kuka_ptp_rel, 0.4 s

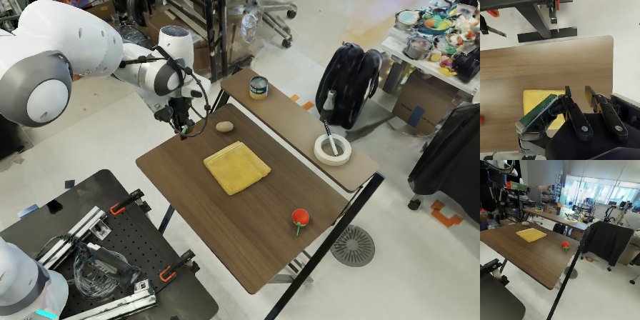R joints 10 27 10 -113 -6 132 25, 546 190 195, -13 -4 -99, 4 100 -4, 32. Camera 217 -528 1094, 37 47 -80, 78 -62 0

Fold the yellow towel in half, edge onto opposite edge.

PTP_REL {A1 1.71, A2 7.58, A3 -2.33, A4 7.49, A5 -2.73, A6 0.98, A7 1.29}
GRIP(32.5)
